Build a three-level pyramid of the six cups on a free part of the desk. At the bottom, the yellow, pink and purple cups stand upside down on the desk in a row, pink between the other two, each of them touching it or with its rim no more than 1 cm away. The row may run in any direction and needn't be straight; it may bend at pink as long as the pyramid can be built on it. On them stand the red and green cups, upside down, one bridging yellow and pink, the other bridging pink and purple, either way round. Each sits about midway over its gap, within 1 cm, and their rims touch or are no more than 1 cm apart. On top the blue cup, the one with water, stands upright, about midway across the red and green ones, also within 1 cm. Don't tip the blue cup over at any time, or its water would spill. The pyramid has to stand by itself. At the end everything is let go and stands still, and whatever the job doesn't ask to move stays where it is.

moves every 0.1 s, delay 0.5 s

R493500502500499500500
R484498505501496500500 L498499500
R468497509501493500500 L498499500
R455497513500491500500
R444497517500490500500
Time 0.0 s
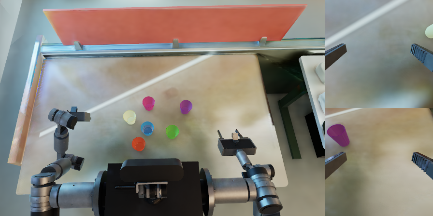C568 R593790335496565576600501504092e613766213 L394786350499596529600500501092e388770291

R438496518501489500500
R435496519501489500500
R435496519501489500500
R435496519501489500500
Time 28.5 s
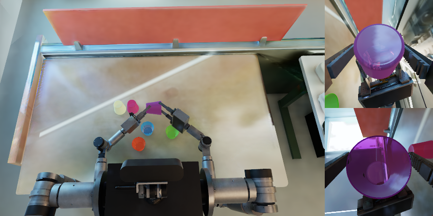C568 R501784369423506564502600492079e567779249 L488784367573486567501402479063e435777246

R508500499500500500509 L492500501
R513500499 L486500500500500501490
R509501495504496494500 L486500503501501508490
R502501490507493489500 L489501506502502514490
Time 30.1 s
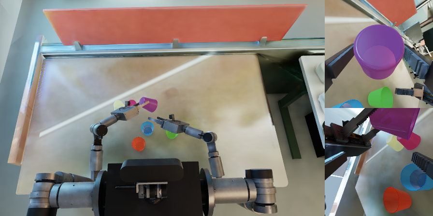C568 R492787350415533541549579536092e581782255 L480789377571536560562429468063e429779262

R479525477513487479500 L497533515504504525490
R479525477513488480500 L498533513504503525490
R481524479512488480500 L498532509503502519490
R483524481512488481500 L499530507502502512490e496500506
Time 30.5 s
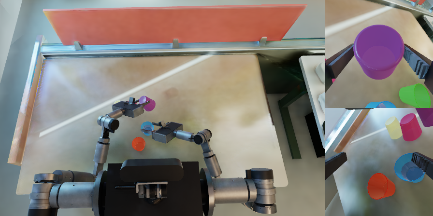C568 R483795340421551534560553560092e580783259 L479800384557558559582459461063e430777270

R487519488509491486500 L499526503501501506490e492502503
R492515492506494490500 L499520501
R497509497503497495500 L499512500
R499504499 L500505500
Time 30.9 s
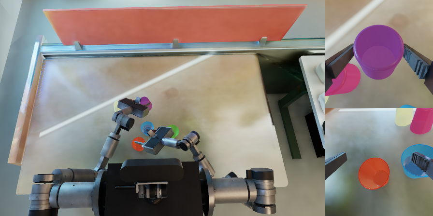C568 R475806330433567532558521579092e576782262 L478814389536572559589492455063e432774276

L500502500
hold
hold
hold
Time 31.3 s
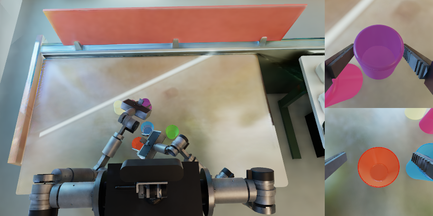C568 R470813325442574533550501587092e571781265 L478824391531574559589500454063e431774278

R499507501 L498503501
R497514502 L496505502
R497520502501500499500 L496506501500500499490
R497523502 L497507501
R498518500 L498506501
R500511500 L499503501
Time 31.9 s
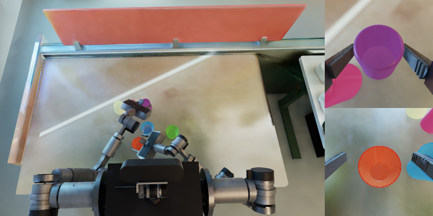C568 R470814325442574533550500587092e571781265 L478825391531574560589500454063e430774278

R500505500500500500477 L500501500500500499514
R500502500500500500477 L500500500500500500510
R500500500500500500486 L500500500
R500499500500500500490
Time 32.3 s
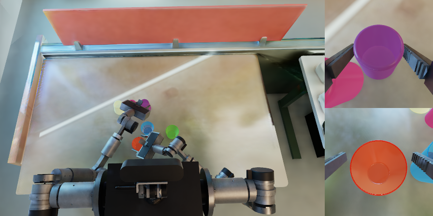C568 R468822326443575534550499587092e572781264 L477827391531574560589499454063e429775278

R500500500500500500490
R500500500500500500491
hold
R500494500 L500494500
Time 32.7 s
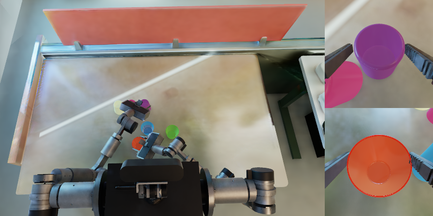C568 R468824326443574534550499587079e572781264 L476828391532574560589499454073e429775278

R500489500 L500488500
R502479502498502503490 L500477500
R504471504496504506490 L500468500
R508468510492508511490 L501465499499500496500
